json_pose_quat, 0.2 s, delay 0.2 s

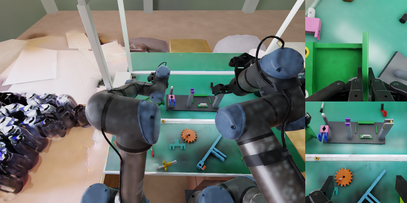R 372 -299 435, 50 -1 -87, 1 -100 2, 88. L 657 -13 113, 32 8 -94, 59 -80 14, 10. Camera -85 -1 914, 65 2 -76, 3 -100 -1
{"right": {"position": [0.372, -0.299, 0.435], "rotation": [0.006, 0.966, 0.006, 0.259], "gripper": 0.088}, "left": {"position": [0.657, -0.013, 0.113], "rotation": [0.016, 0.933, 0.319, 0.167], "gripper": 0.010}}

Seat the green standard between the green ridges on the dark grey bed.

{"left": {"position": [0.623, -0.049, 0.184], "rotation": [0.006, 0.964, 0.099, 0.246], "gripper": 0.000}}
